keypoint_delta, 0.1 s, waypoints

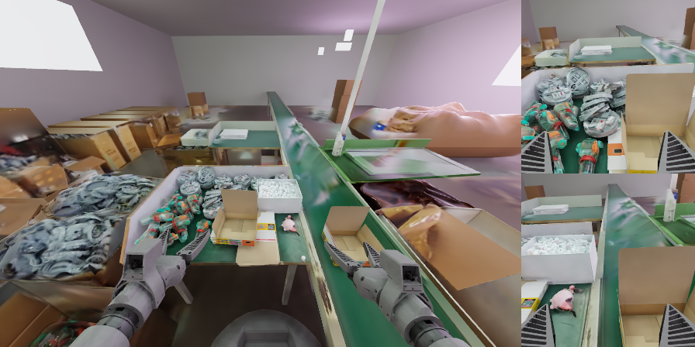R 279 465 287, -1 40 92, 100 4 -1, 119. L -237 427 307, 0 33 94, 100 3 -1, 119. Base. Camera 653, 0 54 84, 100 0 0

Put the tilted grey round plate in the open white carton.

R500500500 L500500500 B510498500
